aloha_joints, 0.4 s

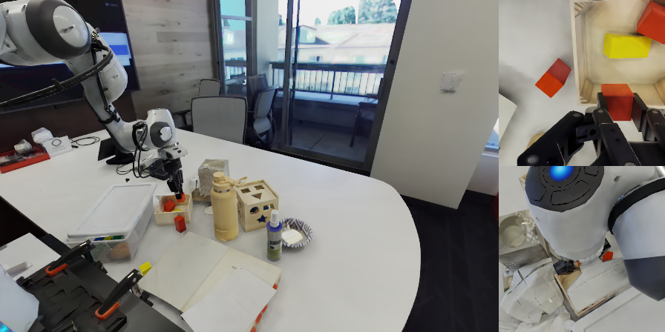R joints 22 49 -8 -104 -5 146 78, 592 134 110, -6 -15 -99, 84 52 -13, 29. Camera 16 -546 658, 77 46 -45, 50 -86 -2
[0.382, 0.849, -0.131, -1.809, -0.086, 2.550, 1.354, 0.33]

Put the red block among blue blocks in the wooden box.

[0.363, 0.894, -0.118, -1.790, -0.069, 2.588, 1.345, 0.00]
